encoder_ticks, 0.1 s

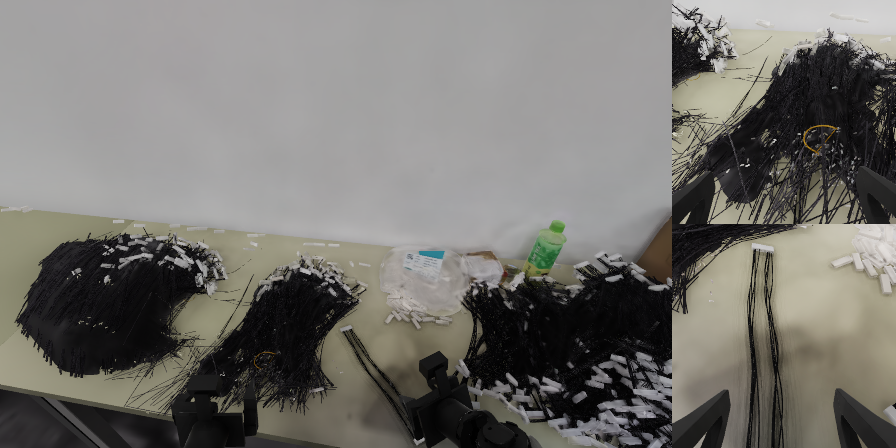R joints 18 -13 13 123 0 -49 12, 462 -97 82, 71 35 -61, 44 -90 0, 64. L joints -31 5 3 -127 5 25 -1, 451 259 124, 95 2 -32, 2 -100 -2, 87. Torso joints -310. Base. Camera 153 59 729, 79 0 -61, 1 -100 0
2251,1897,2197,3444,2045,1489,2186,64,1700,2103,2088,604,2108,2336,2035,87,-310,0,0,2048

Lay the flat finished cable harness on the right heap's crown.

2235,1893,2208,3441,2045,1477,2192,65,1700,2103,2088,604,2108,2336,2035,87,-310,0,0,2048
